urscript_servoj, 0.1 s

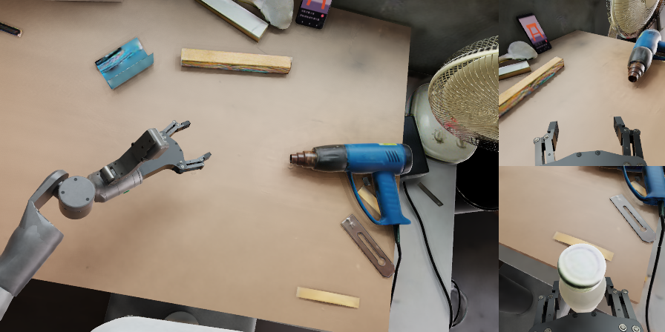R joints 21 103 -134 -113 14 -58 -44, 61 -340 298, 73 37 -57, 46 -89 1, 53. L joints 10 31 21 -104 -20 7 -21, 426 57 293, 67 -70 -26, -73 -69 0, 72. Camera 154 29 1127, 28 -10 -95, 17 -97 15
servoj([0.3678, 1.7895, -2.3377, -1.9805, 0.2496, -1.0087, -0.7727]) # right
rq_move(68) # right
servoj([0.1710, 0.5392, 0.3729, -1.8119, -0.3406, 0.1188, -0.3634]) # left
rq_move(2) # left

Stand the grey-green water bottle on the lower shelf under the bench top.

servoj([0.3265, 1.6304, -2.4234, -1.8578, 0.1143, -1.0917, -1.0759]) # right
rq_move(215) # right
rq_move(1) # left
